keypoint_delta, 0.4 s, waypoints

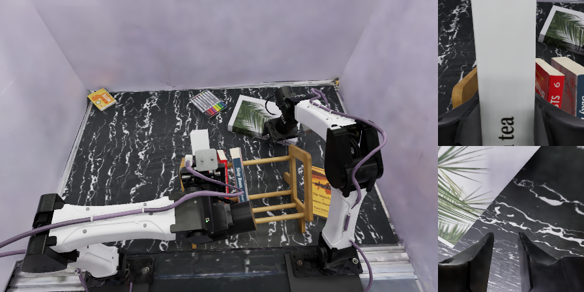R 169 769 549, -7 96 27, 24 27 -93, 26. L -48 566 308, -11 17 98, 99 -1 11, 41. Camera 830, -1 83 56, 100 2 0

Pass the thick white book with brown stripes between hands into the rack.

R500500500501502496499499504 L500529490493499499513498503
